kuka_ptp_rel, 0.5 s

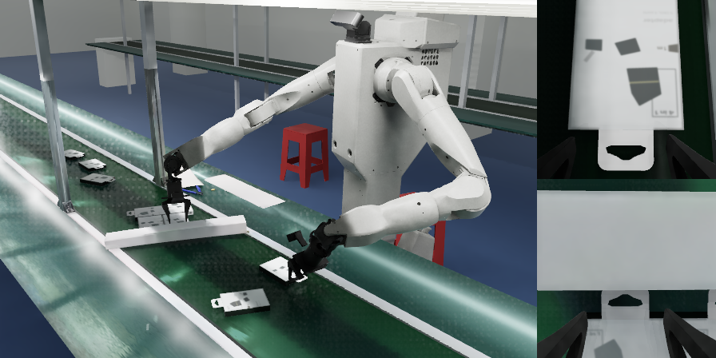R joints -59 -24 73 43 -6 -14 65, 748 -139 47, 2 37 -93, 100 -8 -1, 59. L joints -8 51 -9 -95 -1 17 63, 464 364 30, 19 -51 -84, -94 -33 -1, 70. Camera 1061 1696 879, -33 -88 -34, -94 35 0

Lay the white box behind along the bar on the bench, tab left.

R: PTP_REL {A1 0.69, A2 3.11, A3 0.18, A4 -5.43, A5 -0.03, A6 2.62, A7 -0.82}
R: GRIP(51.0)
L: PTP_REL {A1 -0.23, A2 0.82, A3 0.96, A4 -1.33, A5 0.62, A6 1.09, A7 0.77}
L: GRIP(70.7)
